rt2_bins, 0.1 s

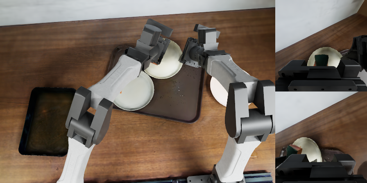R 485 -202 44, 62 16 -77, -20 -92 -35, 27. L 512 -85 75, 63 -42 -66, -57 -82 -3, 38. Camera 37 10 884, 36 -1 -93, -8 -100 -2

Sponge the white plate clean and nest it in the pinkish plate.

0 128 128 126 128 128 128 160 128 128 128 128 128 128 255
